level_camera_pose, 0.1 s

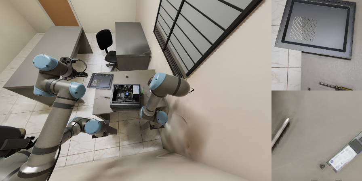R 302 991 582, 0 100 0, 38 0 92, 18. L -430 555 435, -7 88 47, 99 1 14, 88. Camera 1075, 5 87 50, 100 -6 0
R575748396500600500538500592018 L392639359493588547599501514088

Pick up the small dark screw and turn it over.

R575750396500600500538500593017
